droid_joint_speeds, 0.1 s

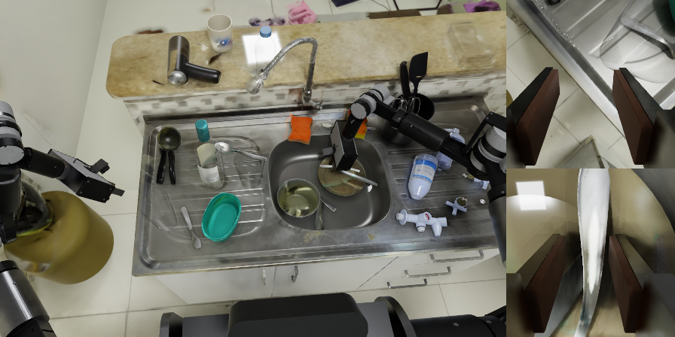R joints -6 77 -2 -53 94 82 -48, 595 -256 29, -5 10 -99, 100 -3 -6, 23. L joints 0 52 120 98 -100 -129 155, 423 385 308, 18 -30 -94, -65 -75 12, 30. Camera 5 46 1108, 49 -2 -87, -7 -100 -2

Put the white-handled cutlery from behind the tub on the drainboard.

[0.00, 0.00, 0.00, 0.00, 0.00, 0.00, 0.00, 0.77, 0.00, 0.00, 0.00, 0.00, 0.00, 0.00, 0.00, 0.60]
